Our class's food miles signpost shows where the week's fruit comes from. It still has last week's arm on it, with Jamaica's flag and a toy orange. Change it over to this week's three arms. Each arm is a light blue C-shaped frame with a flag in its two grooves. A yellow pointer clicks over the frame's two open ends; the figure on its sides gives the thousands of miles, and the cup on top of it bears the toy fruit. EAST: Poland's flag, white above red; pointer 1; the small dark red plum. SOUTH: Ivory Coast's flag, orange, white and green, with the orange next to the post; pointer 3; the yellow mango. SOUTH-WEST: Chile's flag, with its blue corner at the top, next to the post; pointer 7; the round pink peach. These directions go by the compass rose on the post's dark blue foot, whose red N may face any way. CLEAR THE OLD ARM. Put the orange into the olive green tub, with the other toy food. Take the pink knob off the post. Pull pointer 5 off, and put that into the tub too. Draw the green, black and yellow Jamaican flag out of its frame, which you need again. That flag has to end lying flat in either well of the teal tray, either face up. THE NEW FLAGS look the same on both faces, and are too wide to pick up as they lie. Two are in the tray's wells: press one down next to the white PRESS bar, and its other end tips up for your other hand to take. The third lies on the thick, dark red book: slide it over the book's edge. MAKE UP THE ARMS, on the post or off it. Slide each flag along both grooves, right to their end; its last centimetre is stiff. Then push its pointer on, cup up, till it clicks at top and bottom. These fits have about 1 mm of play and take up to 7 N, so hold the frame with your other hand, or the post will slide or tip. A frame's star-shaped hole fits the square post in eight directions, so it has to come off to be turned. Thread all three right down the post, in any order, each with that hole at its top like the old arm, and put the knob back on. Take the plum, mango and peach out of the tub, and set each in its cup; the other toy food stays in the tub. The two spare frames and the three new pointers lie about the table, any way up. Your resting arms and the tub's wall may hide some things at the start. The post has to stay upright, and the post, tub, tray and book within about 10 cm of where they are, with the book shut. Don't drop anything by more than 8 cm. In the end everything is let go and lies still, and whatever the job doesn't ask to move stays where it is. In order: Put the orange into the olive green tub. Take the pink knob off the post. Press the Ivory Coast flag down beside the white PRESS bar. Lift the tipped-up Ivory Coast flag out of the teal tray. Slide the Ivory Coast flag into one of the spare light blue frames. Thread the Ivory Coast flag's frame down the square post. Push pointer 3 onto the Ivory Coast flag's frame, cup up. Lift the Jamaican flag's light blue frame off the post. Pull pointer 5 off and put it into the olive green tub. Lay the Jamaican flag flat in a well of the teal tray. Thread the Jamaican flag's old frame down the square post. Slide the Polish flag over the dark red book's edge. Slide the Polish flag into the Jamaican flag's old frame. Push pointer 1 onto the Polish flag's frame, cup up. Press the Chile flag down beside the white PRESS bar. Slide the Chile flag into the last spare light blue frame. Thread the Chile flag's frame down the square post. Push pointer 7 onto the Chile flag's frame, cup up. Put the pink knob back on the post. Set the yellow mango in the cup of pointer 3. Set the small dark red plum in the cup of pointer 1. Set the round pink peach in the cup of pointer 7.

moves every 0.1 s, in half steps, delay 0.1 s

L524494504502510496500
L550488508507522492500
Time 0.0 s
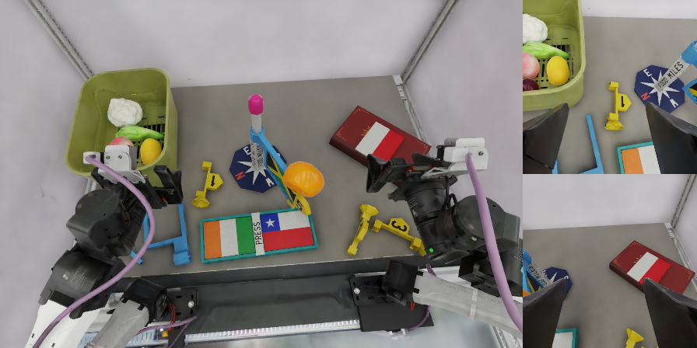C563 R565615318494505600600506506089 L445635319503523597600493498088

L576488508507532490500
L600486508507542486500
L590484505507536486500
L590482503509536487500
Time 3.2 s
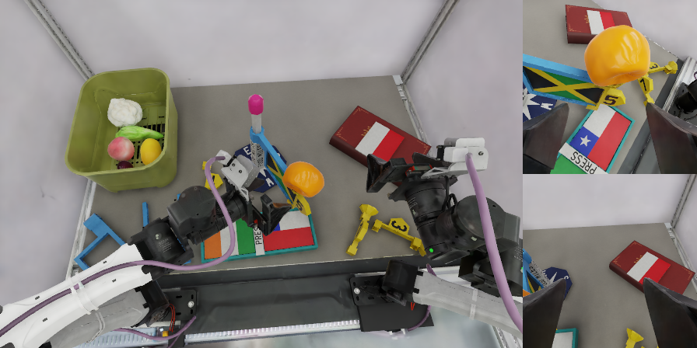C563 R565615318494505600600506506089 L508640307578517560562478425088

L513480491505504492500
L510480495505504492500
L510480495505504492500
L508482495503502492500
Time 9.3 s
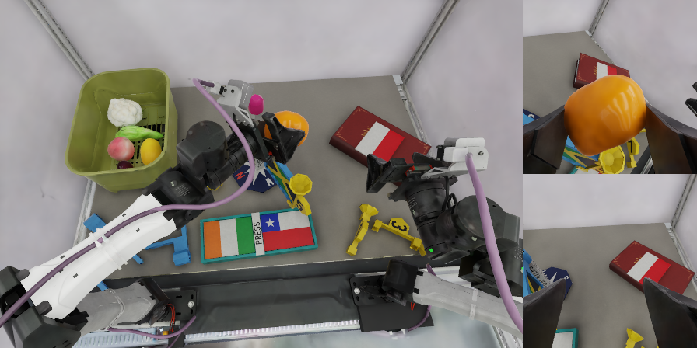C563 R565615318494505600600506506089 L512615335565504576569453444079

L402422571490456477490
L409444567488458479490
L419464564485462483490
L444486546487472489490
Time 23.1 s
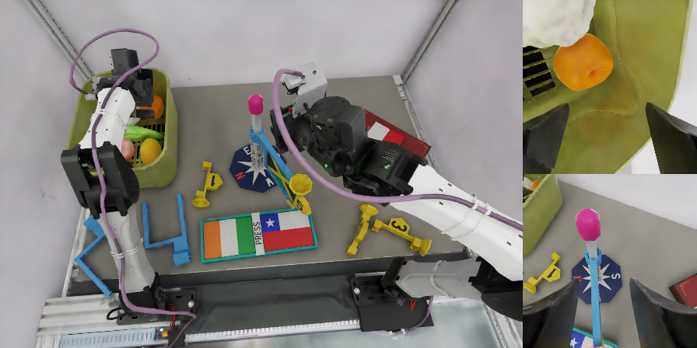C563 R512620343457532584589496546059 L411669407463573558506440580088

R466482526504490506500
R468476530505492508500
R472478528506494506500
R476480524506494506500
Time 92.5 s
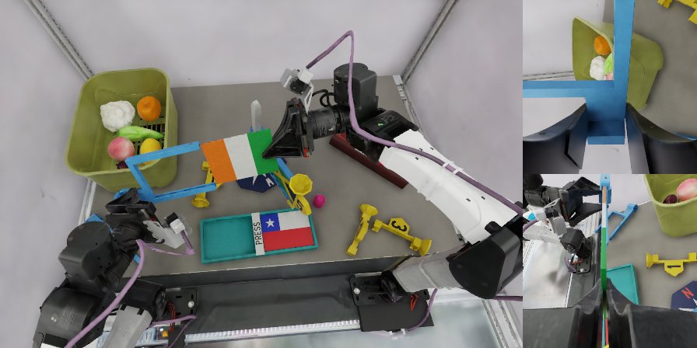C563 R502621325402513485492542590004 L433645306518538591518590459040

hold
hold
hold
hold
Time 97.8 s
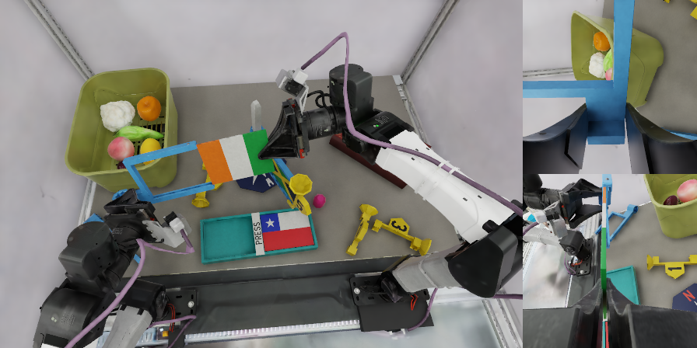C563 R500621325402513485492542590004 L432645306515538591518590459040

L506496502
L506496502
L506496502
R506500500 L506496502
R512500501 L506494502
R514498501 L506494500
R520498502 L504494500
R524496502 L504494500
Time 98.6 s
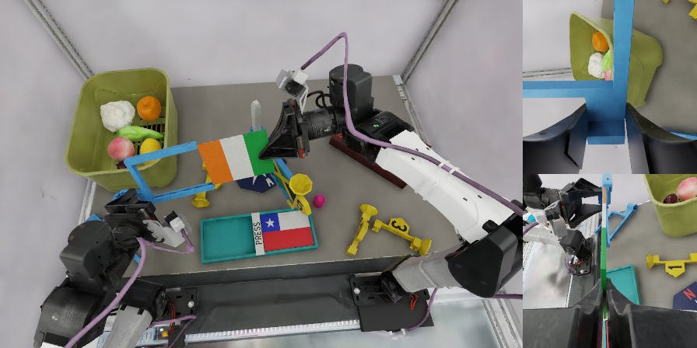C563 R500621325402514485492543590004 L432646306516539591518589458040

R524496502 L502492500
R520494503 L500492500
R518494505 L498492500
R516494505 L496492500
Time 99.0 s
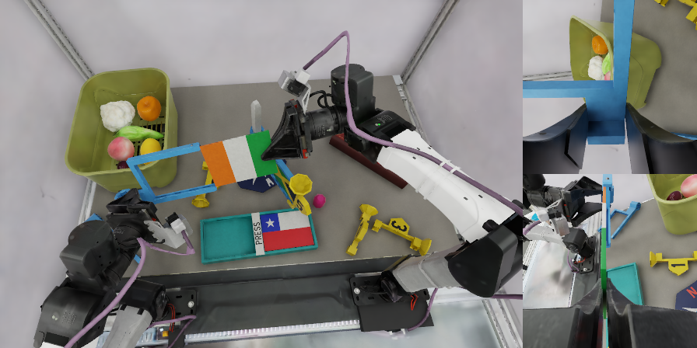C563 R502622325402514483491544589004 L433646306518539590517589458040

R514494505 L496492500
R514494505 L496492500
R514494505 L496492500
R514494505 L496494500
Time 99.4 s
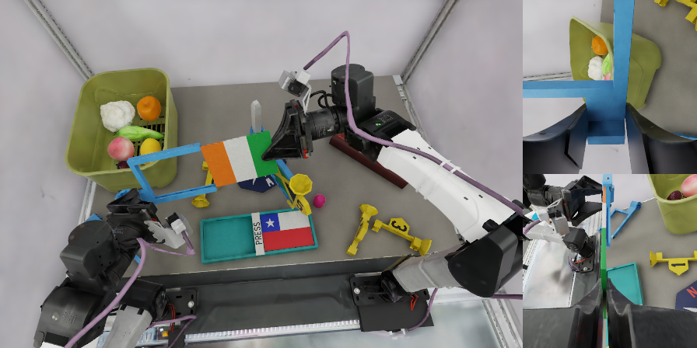C563 R502622324402514483491544589004 L433646306518539590516589458040

R510492505 L494494500502496498490
R508488505506502502497 L484498499500490500490
R506490506506504502497 L482500499500490500490
R504492506 L480500498500488500490
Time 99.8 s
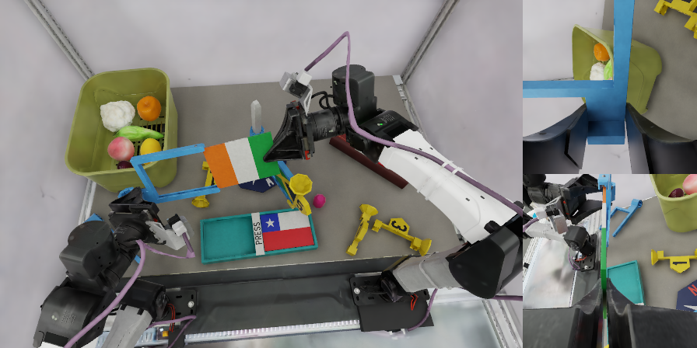C563 R503622324403514482490544589004 L435645307522537590516590459040

R502492506 L482502497500490500490
R500494506 L484504497498490500490
R500496506 L486504499498492500490
R498498506 L488506499496492502490
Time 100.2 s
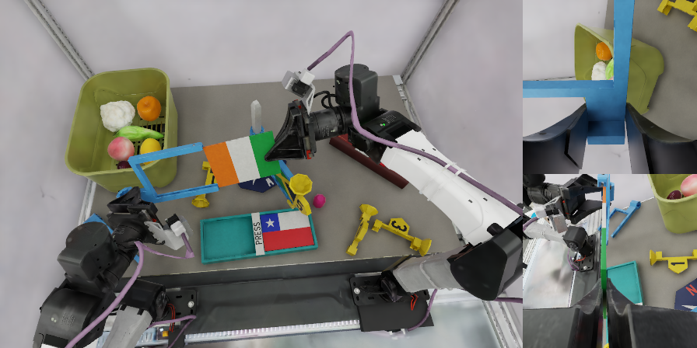C563 R503621324402514484491543590004 L434644306521536591517590460040

R498498504 L492506497496494502490
R498496502 L496506498
L498508498
L502508498
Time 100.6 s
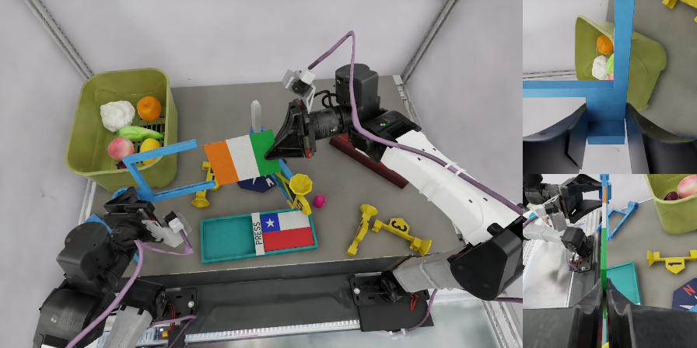C563 R503621325402514485492542590004 L433644306517536592519590461040

L504508498
L504508498
L504510498
L502510498
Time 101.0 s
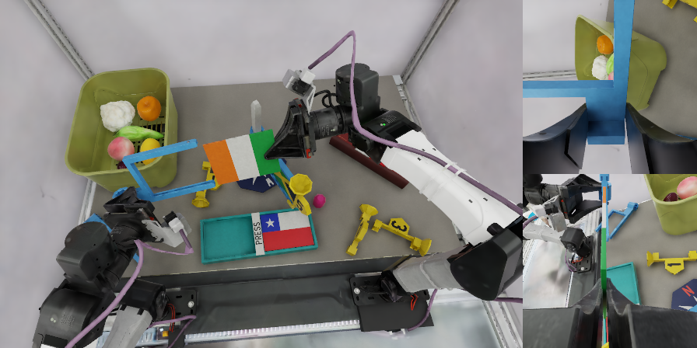C563 R503621325402514485492542590004 L433644306517536592519590461040

L500508498
L500506500
hold
hold
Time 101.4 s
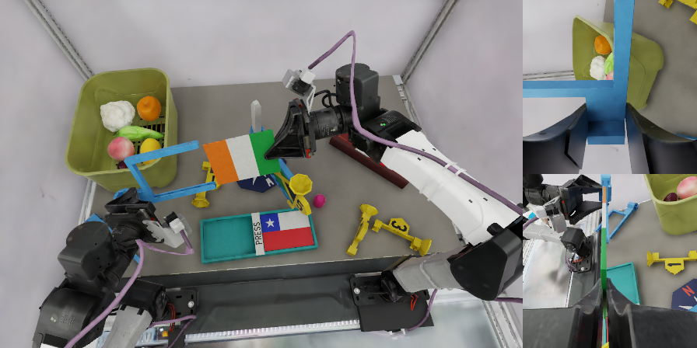C563 R503621325402514485492542590004 L433644306517538591518590460040

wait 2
R496500500500498498497
R494498502
R490498503
R489498507498498498497
R490504505
R492508505
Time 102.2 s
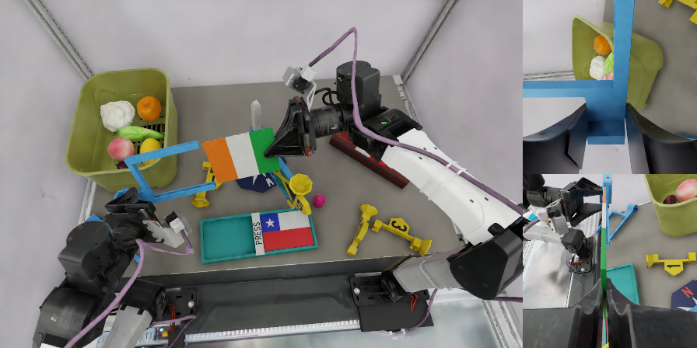C563 R503620325402513485492542591004 L433644306517538591518590460040

R492508501
R494508500
R494506502
R494506500
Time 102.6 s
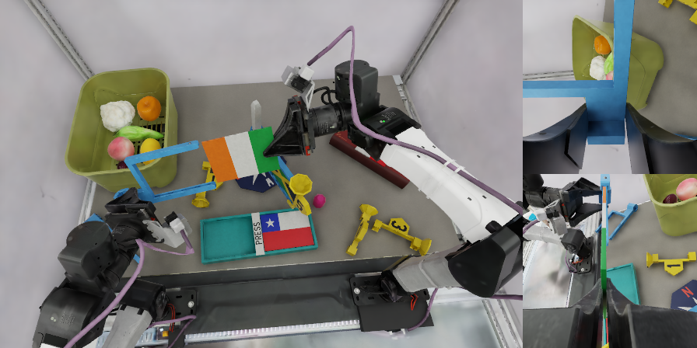C563 R503620326402514484492543590004 L433645306517538591518590460040

R494504500
R496502498
hold
hold
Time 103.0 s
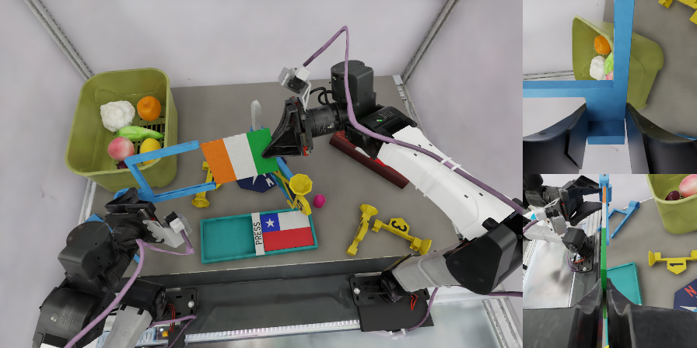C563 R502621325402515483491544589004 L433645306517538591518590460040

hold
R496500502
R490500499504500500497
R486500499
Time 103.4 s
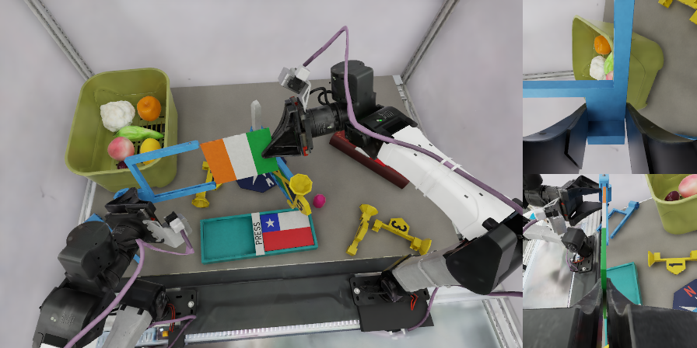C563 R502621325402515484491544590004 L433645306517538591518590460040

R484500499
R490500503
R494500504
R496498504
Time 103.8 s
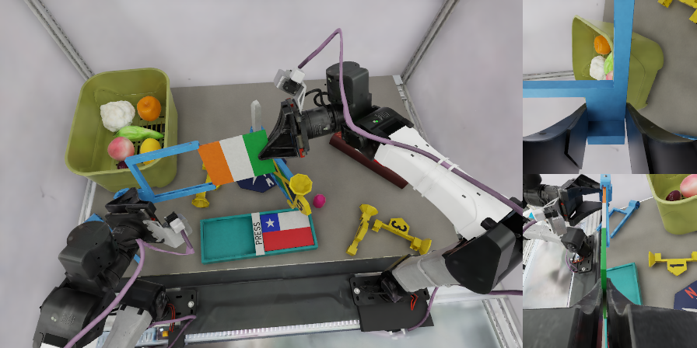C563 R500621325403516483491543590004 L433645306517538591518590459040

R496496504
R496496504
R498496504
R498496504
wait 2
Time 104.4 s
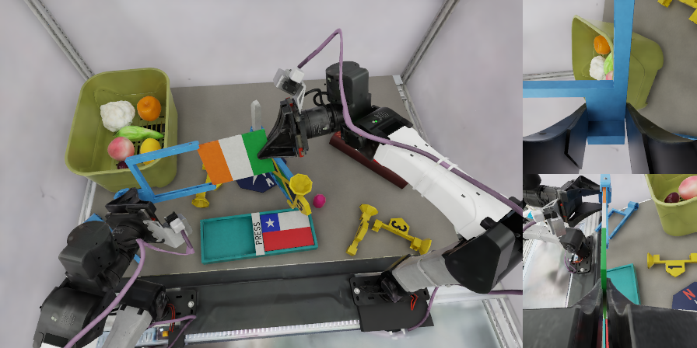C563 R500621325403515484491542590004 L433645306517538591518590459040

hold
hold
hold
R482504497
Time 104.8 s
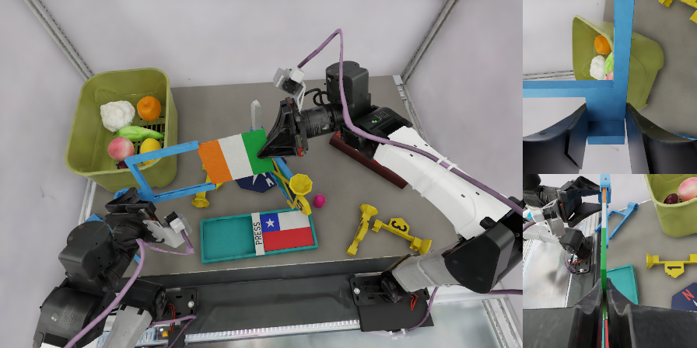C563 R499621325402515484491542590004 L433645306517538591518590460040

R463506491
R447508490
R439508487
R441508490
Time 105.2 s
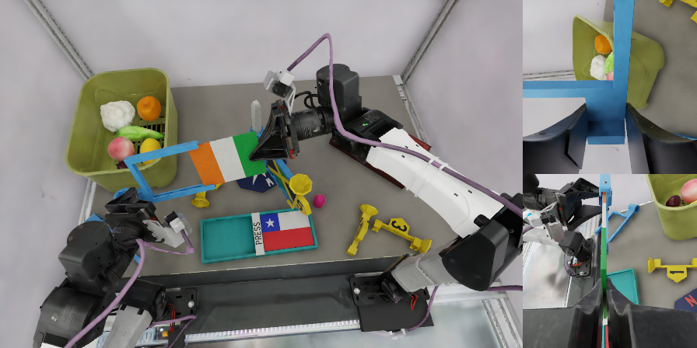C563 R494622324403515483491542590004 L433645306517538591518590460040

R441506490
R441504490
R439504489
R439504489 L502496500
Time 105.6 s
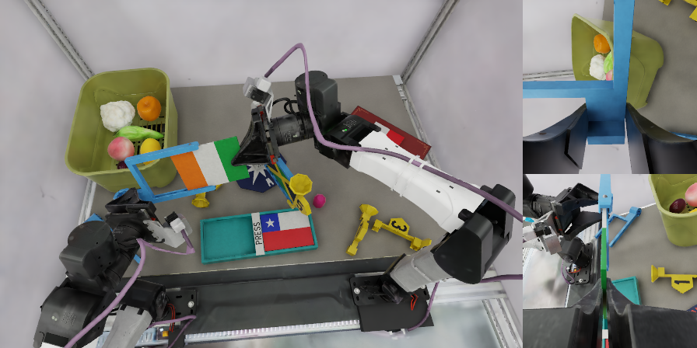C563 R485624322403515483491542590004 L433645306516538591517590459040

R438504491
R441504490 L502496500
R441502490 L502496500
R447502488502500502497 L508492501502506496490
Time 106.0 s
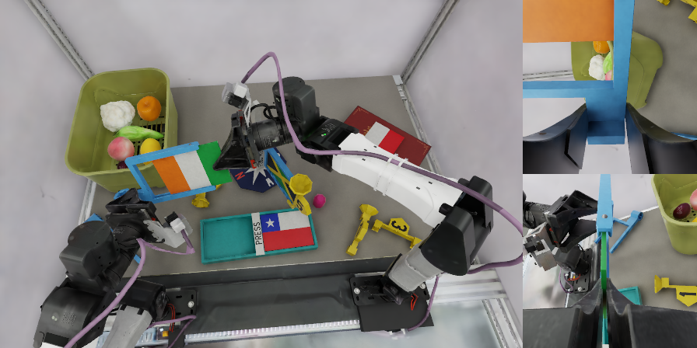C563 R475625320403516483491543590004 L433645306517538591518589459040

R453502488 L514490501504510496490
R461504487 L520486503506514496490
R465504485502498502497 L528484504506518496490
R469504484 L530484504506520496490
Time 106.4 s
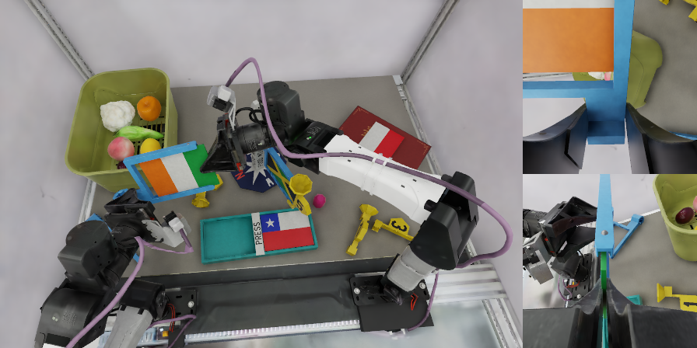C563 R469626320403515484492543590004 L432645306516539591519589459040

R473504484 L534484503506520496490
R479504486 L532484502506520496490
R487500489 L528484502506516496490
R489500489 L528484502506516496490
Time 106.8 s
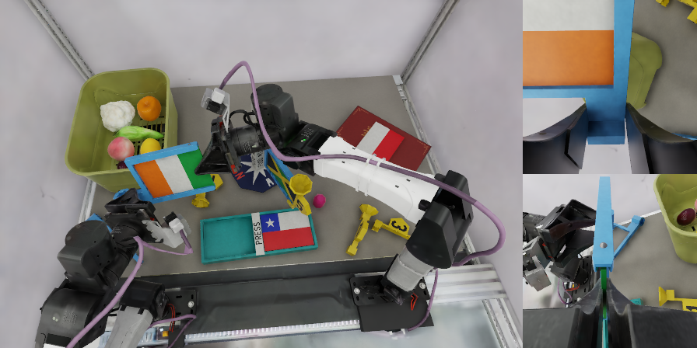C563 R467627319403516484492543590004 L432645306518539591518589459040

R487500489 L528484504506516496490
R487500489 L526484504506516496490
R489500491 L522486502506512496490
R490498493 L518488501506510496490
R494496496 L512490501504506498490
R496494498 L506492500504504498490
R500494500504498502497 L500494500502500500490
R500494500 L500494500
R500494500 L500494500
R500494500 L500494500
R500494500 L500494500
R500494500 L500494500
R500494500 L500494500
R500494500 L500496500
R500496498 L500496500
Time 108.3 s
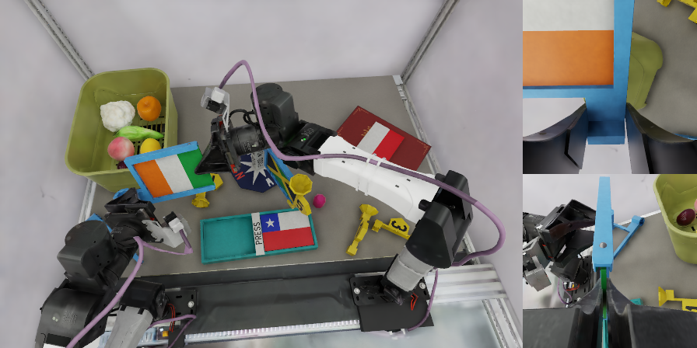C563 R467627319403516484492543590004 L432645306518538591518589459040

hold
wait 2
L500498498500500498521
L500498498500500500521
L500498498500500500520
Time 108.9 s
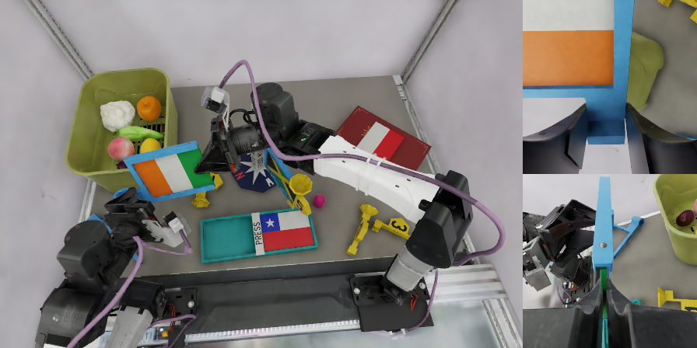C563 R466626319403515483491542590004 L433645307520537591518590459049

L486502497500492504500
L480506497498488504500
L480506497498488504500
L482506497498488504500
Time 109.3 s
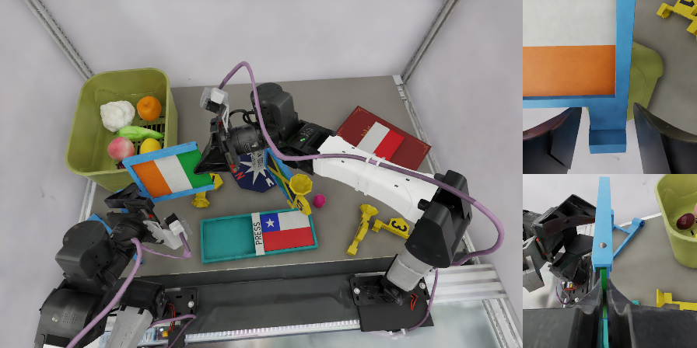C563 R466626319403514482490541591004 L435644307523536590518590460060

R502500502 L492514477492498505500
R502500502496504500497 L503522460486508505500
R499494508496508500497 L494498447492506501500
R497488514498512502497 L484472445502502500500
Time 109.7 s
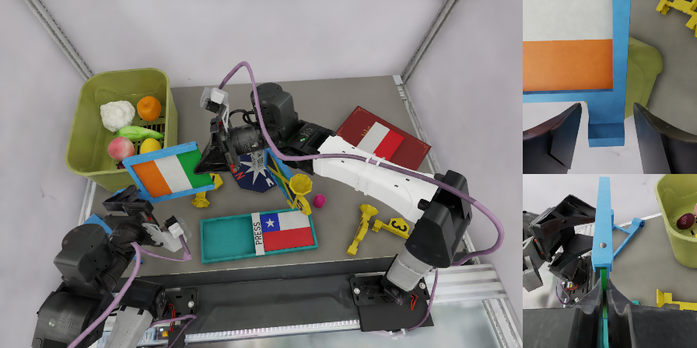C563 R466626319403514483490541591004 L434643303523537590516590459060

R499490514500512502497 L485474459
R498460524503518508497 L500466480508504497500
R500432532507526515497 L520464500510514497500
R505394540506534523497 L537442517519522493500
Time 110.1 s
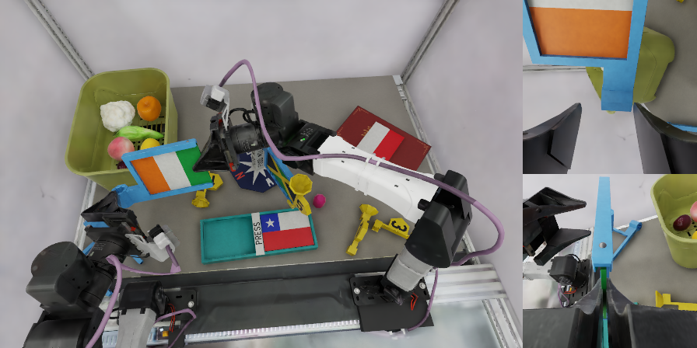C563 R466625321402513487494541591004 L431636299519530593519592466060

R513356545508542531497 L538416529529524492500
R527318542507546539497 L547390546537528491500
R528340530507536535497 L537416539529522492500
R536334529503536538497 L539404541531522492500
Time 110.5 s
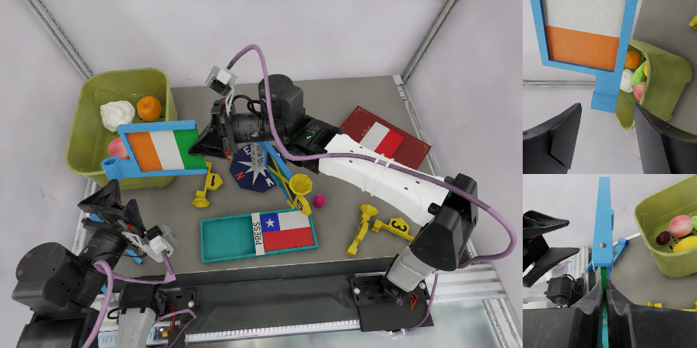C563 R466614325400506502504541591004 L435625302528518594518595476060

R542344523495536538497 L545390540537526491500
R550342526485540539497 L553366546543530489500
R565332515479538543497 L557356548547532489500
R556360508483530535497 L544394533535524493500
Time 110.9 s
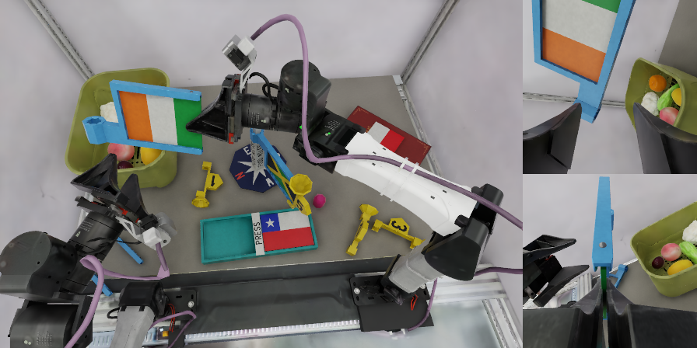C563 R470597327401492515510544589004 L440610309538501592519598491060

R564354499481528539497 L546392528539526493500
R571358489477526540497 L547386520540526495500
R580354482469524544497 L554368522546530495500
R590348471464522547497 L557364520550530498500
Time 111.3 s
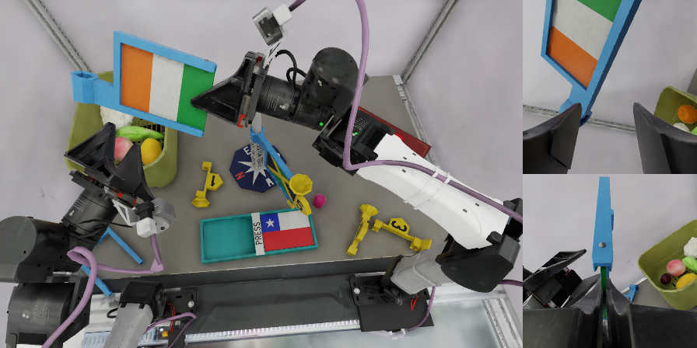C563 R477581326406481527512554583004 L446595314549484586520598506060

R574380477473516538497 L541404513538522497500
R576386476469516538497 L538406505538520499500
R574404479465514535497 L538400497542520499500
R578410480457512537497 L544384495550522500500
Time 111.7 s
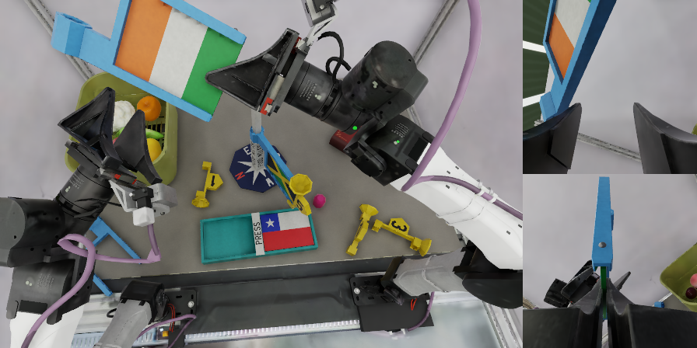C563 R488563320413467535504567574004 L454578317559466573523594525060

R584414480453510539497 L544388495554522500500
R586418482451510540497 L543394491556520502500
R582428482449508540497 L538398481558516502500
R575438486449506540497 L536396471560516503500
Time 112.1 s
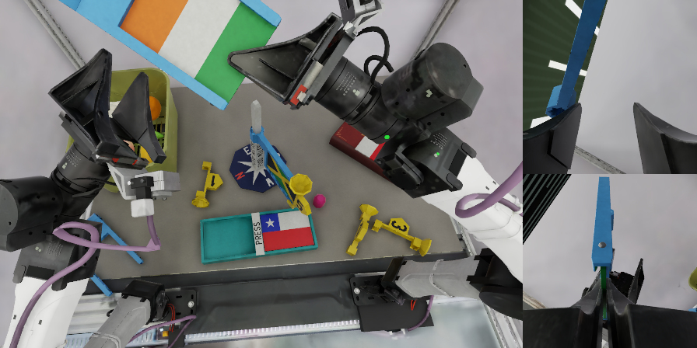C563 R498553315419460544493580559004 L460563319566450556527586544060

R569450487447502538497 L533404466560514501500
R565460489447500536497 L531412466560512501500
R559470486445496534497 L528426470556510500500
R553478484445492534497 L526436472554508500500
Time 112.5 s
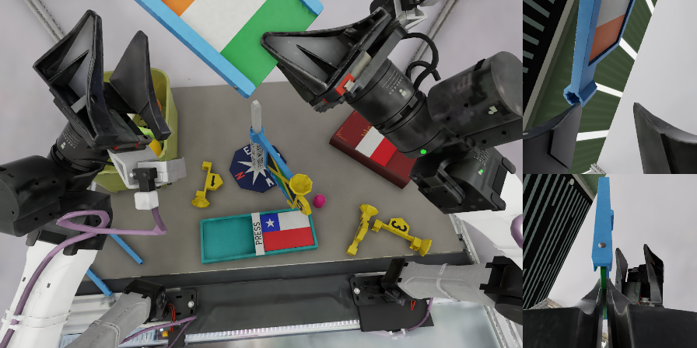C563 R507545311426457551476588540004 L466549317570437535532570564060

R548486480445488532497 L524444470552508498500
R540494481448486528497 L524454472550508498500
R527506494458490519497 L516468473538504497500
R514516497461490513497 L514476477532504496500
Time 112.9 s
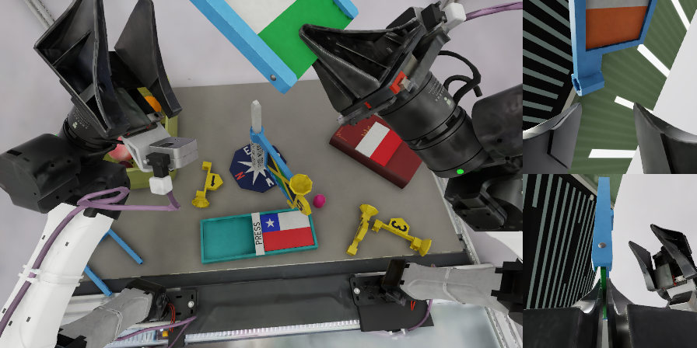C563 R514541305428455553459589519004 L470541315570430515536553577060

R506522500465490509497 L513484481528504498500
R500526496467490508497 L517486489524504498500
R502524500474494504497 L516496503514502499500
R504520500476494502497 L516500507510502501500
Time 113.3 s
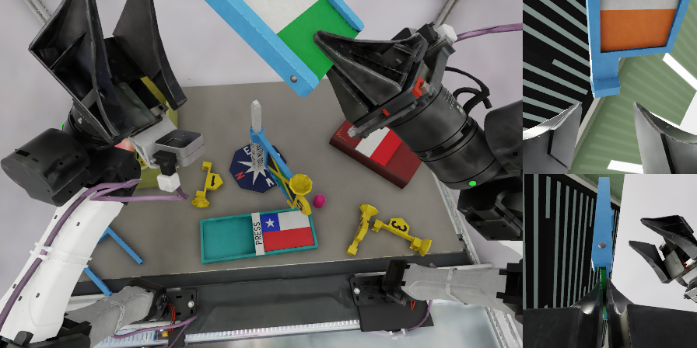C563 R515542302427458553453588505004 L472537312569428502540540583060

R504518500478496502497 L514498505510502501500
R502520498478494502497 L517498507510502499500
R500520500484496501497 L515504513
R500520502486498499497 L517506517502500502500
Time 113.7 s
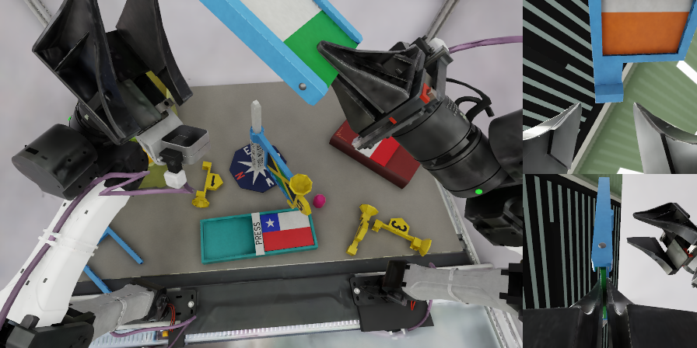C563 R516542300425460553451587497004 L474536310568427494543532585060

R498520504486498499497 L515506519500500502500
R496520504488500497497 L512504521
R497520508490502497497 L512508523494500502500
R497518512492504497497 L510510527492498503500
